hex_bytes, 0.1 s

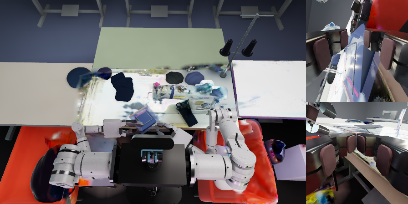R 18 1360 495, -79 11 60, 60 1 80, 17. L -98 1333 469, 99 13 9, -8 89 -45, 45. Camera 1393, -1 89 46, 100 1 0

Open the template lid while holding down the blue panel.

8008177FF800800800D4B800800800800800800841
